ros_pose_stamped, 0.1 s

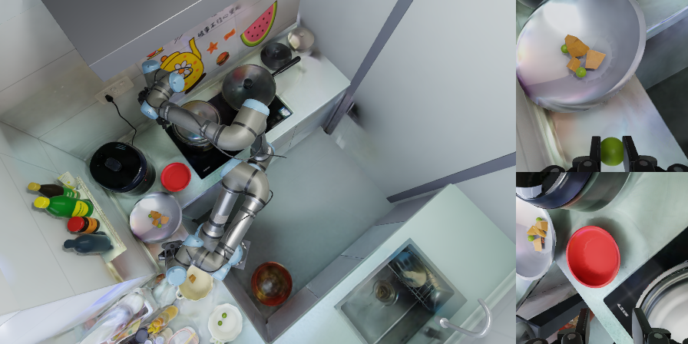R 483 -332 349, -6 47 -88, 11 -87 -47, 40. L 286 257 226, 42 -25 -87, -86 -42 -29, 21. Camera -124 130 1582, 6 -26 -96, -97 -24 0
right_pose: {position: {x: 0.4831, y: -0.3323, z: 0.3492}, orientation: {x: -0.968, y: -0.061, z: 0.017, w: 0.244}}
right_gripper: {position: 0.0397}
left_pose: {position: {x: 0.2857, y: 0.2574, z: 0.2263}, orientation: {x: -0.805, y: 0.536, z: -0.252, w: 0.015}}
left_gripper: {position: 0.0212}

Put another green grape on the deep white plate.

right_pose: {position: {x: 0.4831, y: -0.3323, z: 0.3494}, orientation: {x: -0.968, y: -0.061, z: 0.017, w: 0.244}}
right_gripper: {position: 0.0403}
left_pose: {position: {x: 0.2856, y: 0.2599, z: 0.2268}, orientation: {x: -0.806, y: 0.535, z: -0.251, w: 0.016}}
left_gripper: {position: 0.0213}
